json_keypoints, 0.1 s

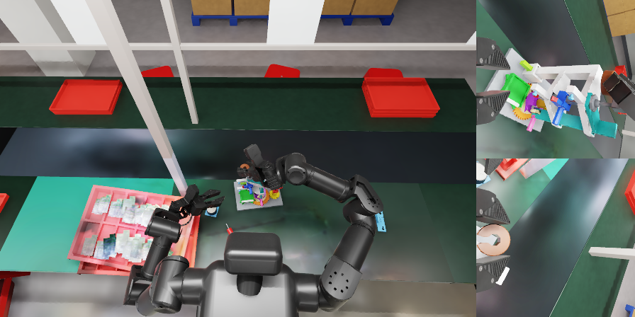R 515 23 287, 54 44 -72, 63 -78 0, 43. L 422 138 172, 54 -65 -54, -77 -64 0, 28. Camera -89 12 1319, 53 3 -85, 3 -100 -2
{"right": {"points": [450.9, -29.2, 374.2, 495.2, 47.7, 287.5, 535.1, -1.4, 287.4]}, "left": {"points": [357.2, 216.3, 236.9, 403.3, 122.9, 172.5, 440.4, 153.8, 172.4]}}

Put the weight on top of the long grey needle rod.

{"right": {"points": [450.3, -29.7, 370.6, 507.9, 30.0, 283.4, 520.5, 14.5, 283.4]}, "left": {"points": [357.2, 216.3, 236.6, 403.1, 122.8, 172.3, 440.5, 153.9, 172.1]}}
